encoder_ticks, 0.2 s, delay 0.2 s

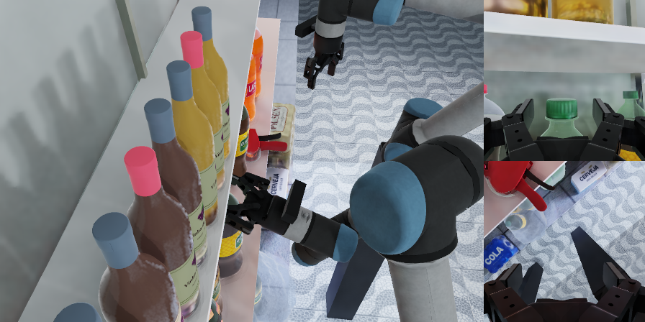R joints -204 -117 117 -89 -91 17, 322 -348 308, -1 -1 -100, -64 -77 2, 85. L joints -233 -58 125 -268 -51 13, 548 109 331, 94 -20 27, -21 -98 -1, 62. Camera 447 626 982, 8 -68 -73, -99 -11 0
-268,714,3375,1037,1012,2237,85,-599,1393,3468,-1002,1464,2201,62

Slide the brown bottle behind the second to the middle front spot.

-268,714,3375,1037,1012,2237,85,-760,1324,3623,-1165,1632,2309,62
